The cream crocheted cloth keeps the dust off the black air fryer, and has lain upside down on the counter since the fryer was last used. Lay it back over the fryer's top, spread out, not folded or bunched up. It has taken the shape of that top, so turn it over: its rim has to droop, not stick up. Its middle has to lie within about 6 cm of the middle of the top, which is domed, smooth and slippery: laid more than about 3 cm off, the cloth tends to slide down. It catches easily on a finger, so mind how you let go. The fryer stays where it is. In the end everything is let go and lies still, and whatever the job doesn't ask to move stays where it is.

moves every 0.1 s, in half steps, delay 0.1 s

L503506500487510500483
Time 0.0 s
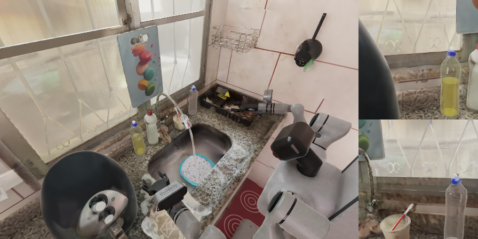C540 R585658472414527543545501589064e666674403 L474657349445528579582502557065e553674280

L507514499474520501484
L507512499469526503489
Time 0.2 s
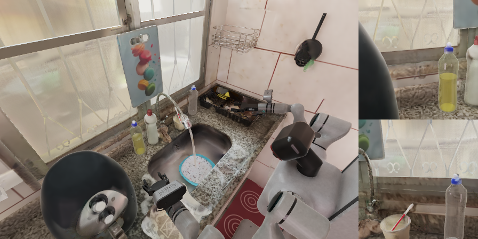C540 R585658472414527543545501589064e666674403 L475659348450535579586506551050e549671277

L507512499467526505500
L506512498467526505500
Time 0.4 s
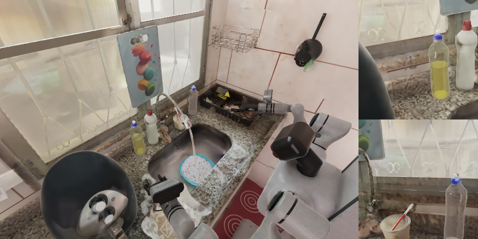C540 R585658472414527543545501589064e666674403 L476661348457543579590512542048e542666274

L507514499469526503500
L506512498469524503500
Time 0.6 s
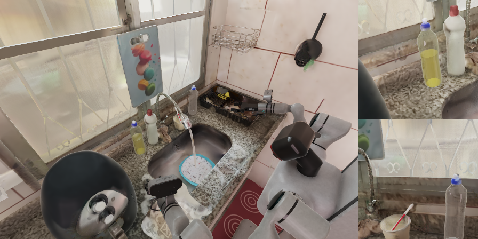C540 R585658472414527543545501589064e666674403 L476662348462550578593516534048e538662272

L507512499469526503500
L506512498469526503500
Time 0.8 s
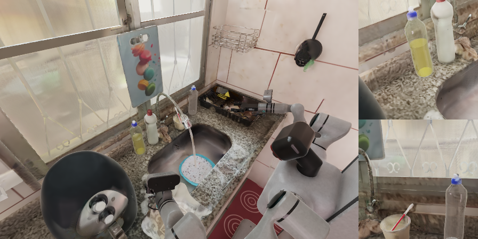C540 R585658472414527543545501589064e666674403 L477664348470560574595521521048e531655271

L506510498469524503500
L506510498469524503500
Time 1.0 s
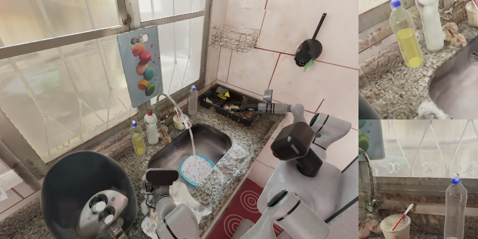C540 R585658472414527543545501589064e666674403 L478666347475567570597523513048e527651271

L507510499469526503500
L506510498469526503500
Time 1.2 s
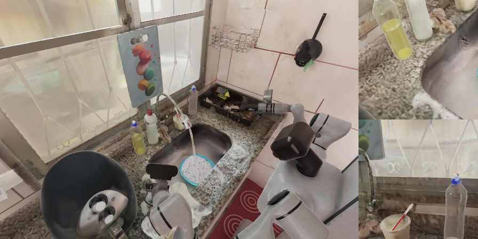C540 R585658472414527543545501589064e666674403 L479667347480574564597524501048e522645273

L506510498470524502500
L506510498470524502500
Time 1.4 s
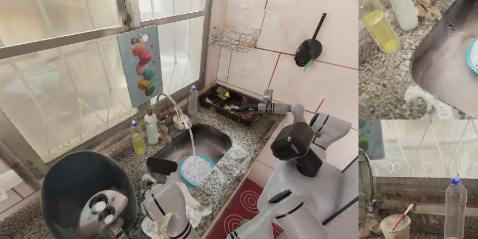C540 R585658472414527543545501589064e666674403 L480669347487582555596524487048e518639276

L505510496469524503500
L503508497469524503500
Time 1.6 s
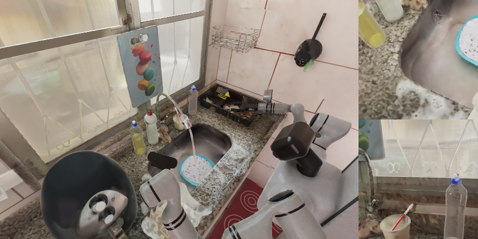C540 R585658472414527543545501589064e666674403 L480671346490587549595523478048e515635279

L504510499469524503500
L504510499469524503500
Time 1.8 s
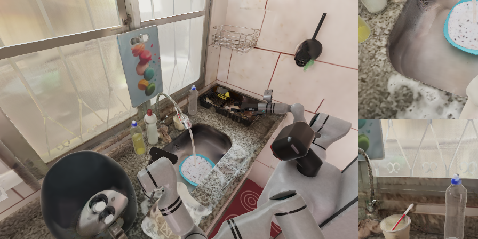C540 R585658472414527543545501589064e666674403 L481672346494592539592520467048e513630284

L504510499470526502500e485448541
L503502500483514502500e493462519
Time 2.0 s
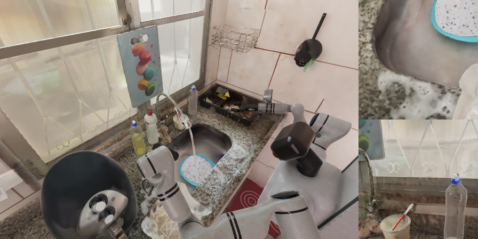C540 R585658472414527543545501589064e666674403 L482675345497597525587515454048e511625289

L500498503484512503500
L503508497476520502500
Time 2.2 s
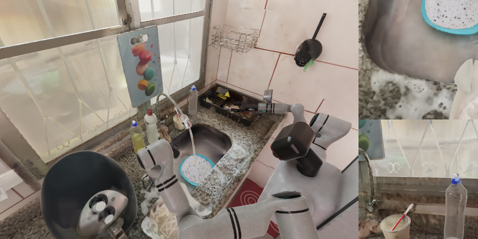C540 R585658472414527543545501589064e666674403 L482675345497597522586514451048e510622291

L504506502483516502500
L504506502483514502500
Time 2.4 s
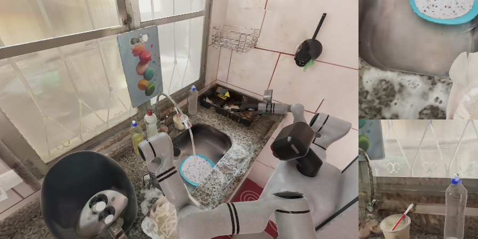C540 R585658472414527543545501589064e666674403 L482675345497599514582510444048e510620296

L505512496474520501500e501472544
L505506503483516502500e502474533
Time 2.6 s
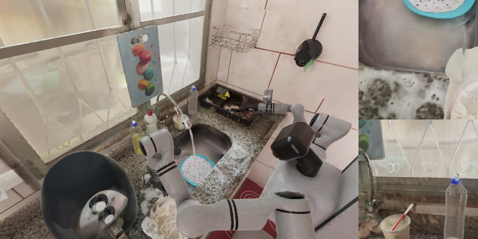C540 R585658472414527543545501589064e666674403 L483677344498600504578504438048e510618300

L501498507496506501500
hold
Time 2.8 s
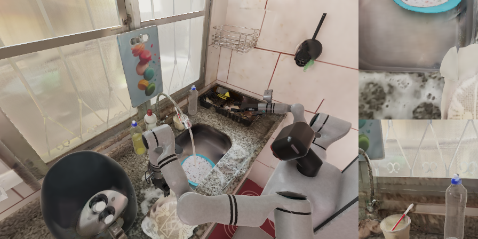C540 R585658472414527543545501589064e666674403 L483677345498600503576503436048e510616302

hold
hold
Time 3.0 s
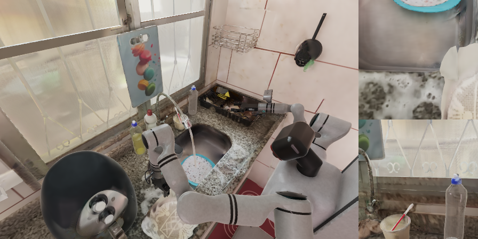C540 R585658472414527543545501589064e666674403 L483677345498600502576503436048e510616302

hold
L493528495
L486558493
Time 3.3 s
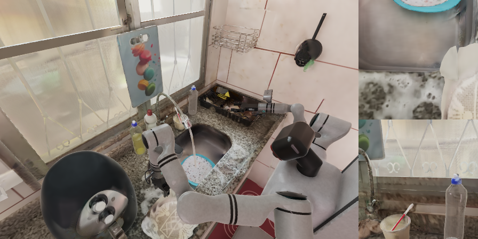C540 R585658472414527543545501589064e666674403 L482679345497600503576504435048e510617302

L491552489
L498548494
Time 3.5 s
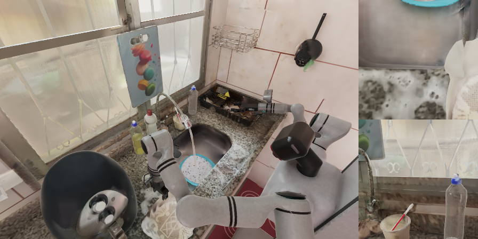C540 R585658472414527543545501589064e666674403 L481685343498600502576503436048e510620301

L499558498
L503560497
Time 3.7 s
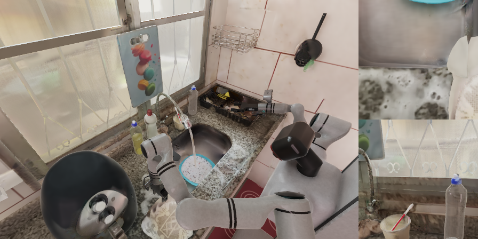C540 R585658472414527543545501589064e666674403 L481688344497600503576504436048e510622300

L503548500
L503526500498498501460
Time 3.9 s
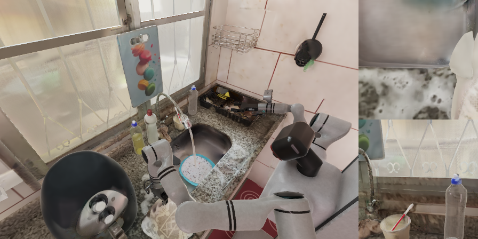C540 R585658472414527543545501589064e666674403 L481694343497600502576503435048e510625299

L503510500498498501460
L501502502500500500464
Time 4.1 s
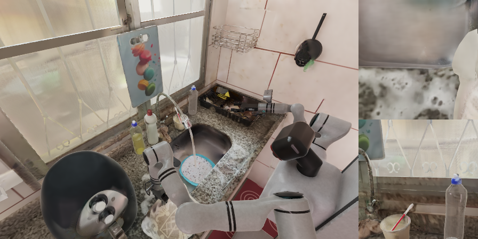C540 R585658472414527543545501589064e666674403 L481696343497600502577504436026e511626299

L502502499500500500484
L502502499500500500493
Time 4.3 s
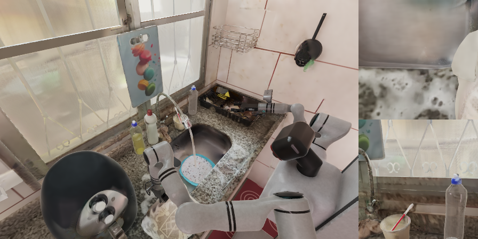C540 R585658472414527543545501589064e666674403 L481696344497600502577504436008e511626299

L500500500500500500493
L500500500500500500493
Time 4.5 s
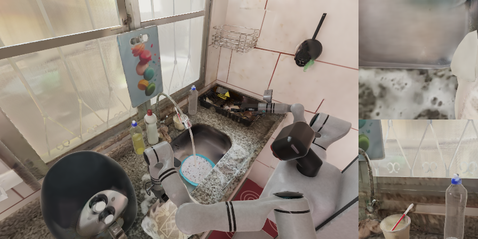C540 R585658472414527543545501589064e666674403 L481696343497600502577504436008e511627299

L500472500
L500442500
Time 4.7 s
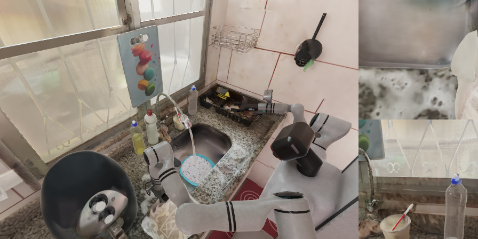C540 R585658472414527543545501589064e666674403 L481695343497600501577503436008e510625299

L500424500508500506493
L505422496512500514493
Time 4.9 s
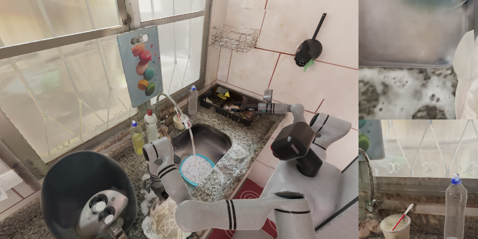C540 R585658472414527543545501589064e666674403 L481687344495600504577506436008e510622298

L510422484511500516493
L513418481514500517493
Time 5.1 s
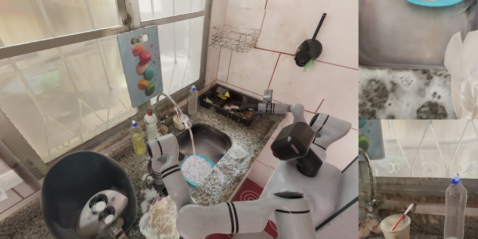C540 R585658472414527543545501589064e666674403 L482681344491599507576512436008e510620294

L513410478516498518493
L513406478515498521493e512446434
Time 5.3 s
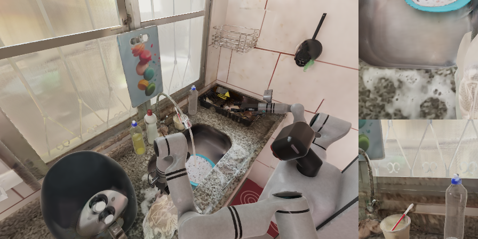C540 R585658472414527543545501589064e666674403 L484669342483597515575523438008e511616287

L512404480514496522493e518436438
L508400482515496521493
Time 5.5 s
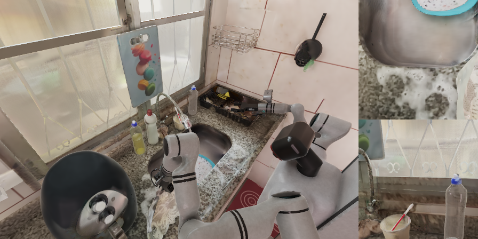C540 R585658472414527543545501589064e666674403 L486660340475595520574532441008e512611281

L507398486517496523493
L507400486514494522493
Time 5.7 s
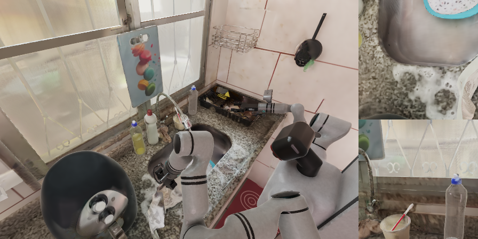C540 R585658472414527543545501589064e666674403 L486652340470592524573539443008e513607278

L502442490506496513493e519460473
L500482494e511480482
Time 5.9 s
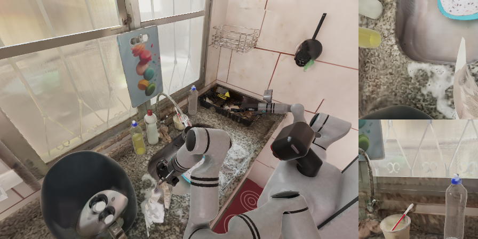C540 R585658472414527543545501589064e666674403 L487642339463588528570547447008e515602275

L499500496
hold
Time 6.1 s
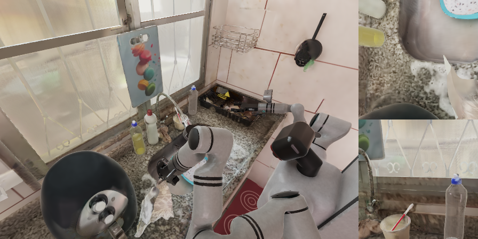C540 R585658472414527543545501589064e666674403 L487642338462588528571547447008e516601274

hold
hold
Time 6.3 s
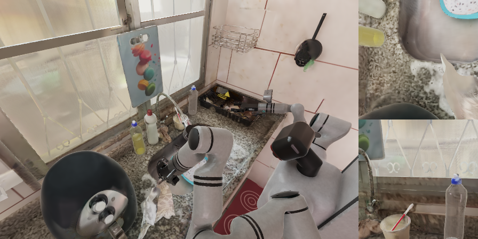C540 R585658472414527543545501589064e666674403 L487642338462588528571547447008e516601274

L497468500503500503493
L494436500505500506493
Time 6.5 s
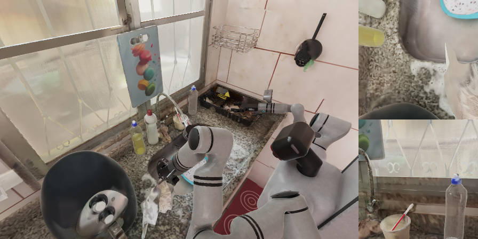C540 R585658472414527543545501589064e666674403 L487641338462588528571547447008e516600274

L490416501511496516493
L489414499516492525493e531458468
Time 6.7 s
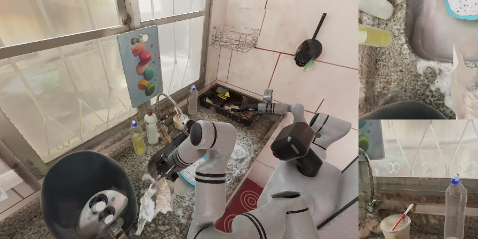C540 R585658472414527543545501589064e666674403 L486634338459586530569551449008e518597274

L483412496518492530493e534462463
L479408494519490531493
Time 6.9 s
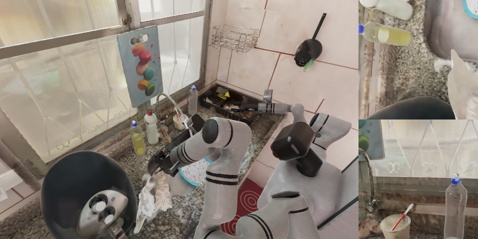C540 R585658472414527543545501589064e666674403 L485625339450580534565560454008e520593271

L474406494522488531493
L472406495520490533493
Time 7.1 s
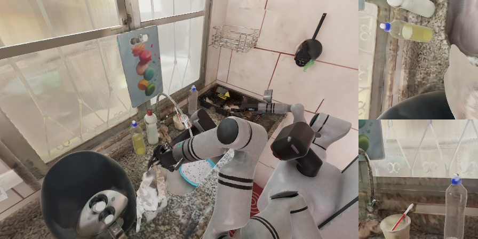C540 R585658472414527543545501589064e666674403 L482615338441571538559571462008e523591268

L468408493519490531493
L468408493517490533493
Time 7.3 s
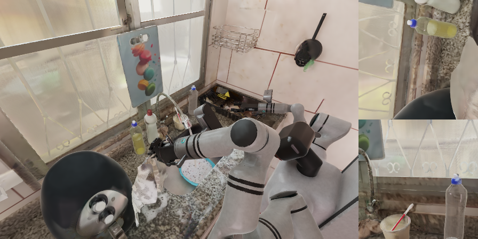C540 R585658472414527543545501589064e666674403 L479603338430558541550581471008e524590267

L465412490519490534493
L464412492517492535493
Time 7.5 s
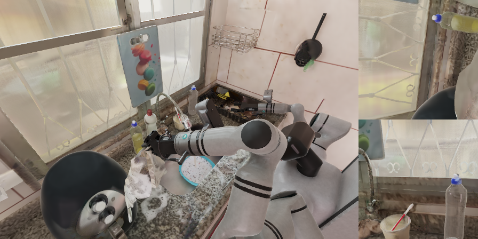C540 R585658472414527543545501589064e666674403 L475593337422546542540589478008e524590266

L458418491516492534493
L457420492516492534493
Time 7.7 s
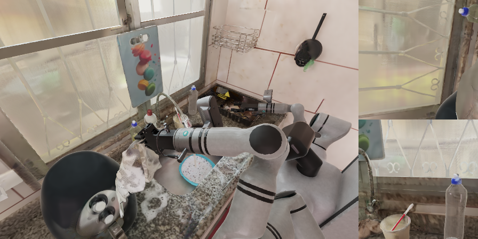C540 R585658472414527543545501589064e666674403 L471584336415533542529594484008e524592266

L451424492519492534493
L448424495519492534493
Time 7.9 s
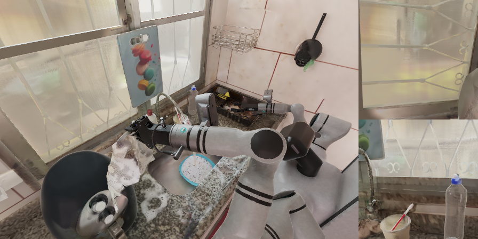C540 R585658472414527543545501589064e666674403 L467578335412523541520597489008e523593266

L436428497515494530493
L428428499512496526493
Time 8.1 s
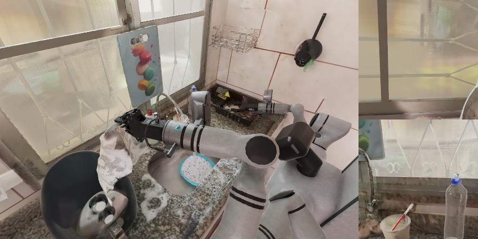C540 R585658472414527543545501589064e666674403 L462570335409509540508600496008e522597266

L413434500511498522493
L407438506510500521493
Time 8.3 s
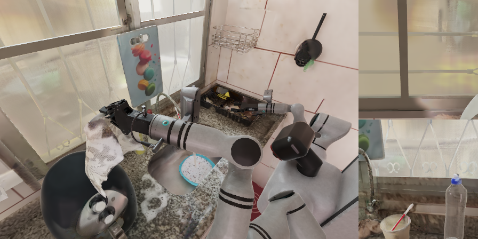C540 R585658472414527543545501589064e666674403 L454562335408499539499600500008e520599266

L417456508507500515493
L429470513504500507493
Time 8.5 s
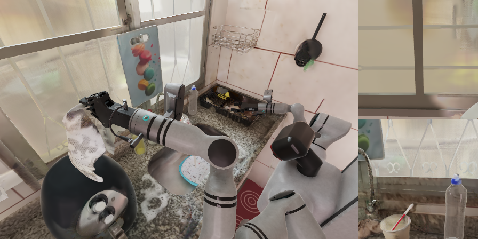C540 R585658472414527543545501589064e666674403 L444557335408492539493600503008e519601268

L434474515504500505493
L459480511
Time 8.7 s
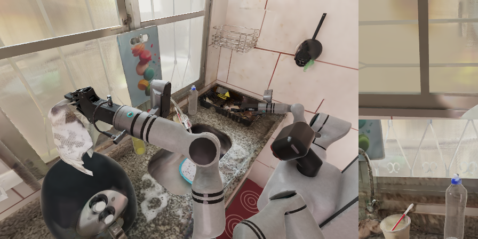C540 R585658472414527543545501589064e666674403 L437554337408490538490599503008e518602270

L458490512
L439492515
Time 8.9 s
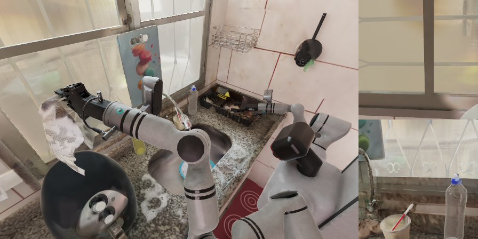C540 R585658472414527543545501589064e666674403 L431552338408488538489599504008e516602273

L431494517501500502493
L458492515
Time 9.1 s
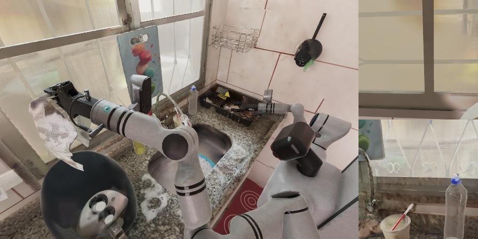C540 R585658472414527543545501589064e666674403 L423552339408488538489599504008e515601277

L458502515
L442508518500502503493
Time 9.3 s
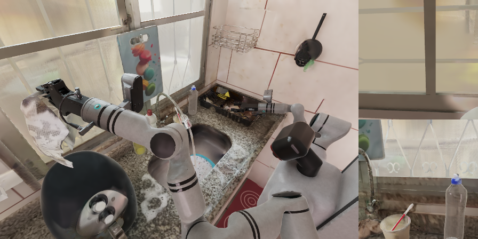C540 R585658472414527543545501589064e666674403 L420552340408488538488599504008e514601279

L432516522
L457508518
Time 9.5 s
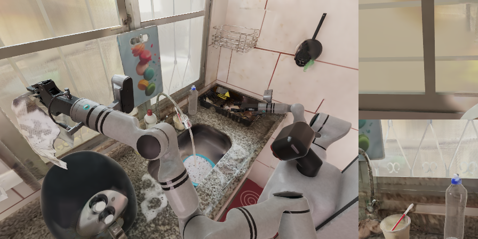C540 R585658472414527543545501589064e666674403 L412553341408487538488599503008e513602283

L460514518504502502493
L446522520
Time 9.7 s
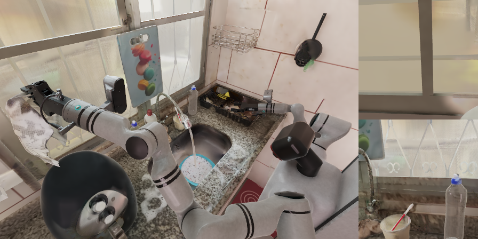C540 R585658472414527543545501589064e666674403 L409553342409486538487599505008e512602286

L436538521
L464518520
